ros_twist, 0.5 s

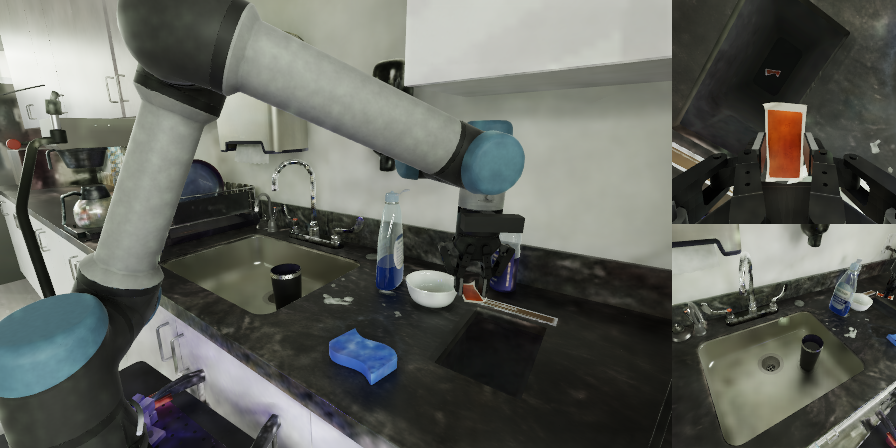R 561 -322 93, -1 1 -100, -53 85 1, 32. Camera -52 -486 382, 75 60 -27, 62 -78 -2

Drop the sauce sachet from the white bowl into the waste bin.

twist: {linear: {x: -0.026, y: -0.036, z: -0.103}, angular: {x: -0.01, y: -0.01, z: -0.01}}
gripper: {position: 0.056}
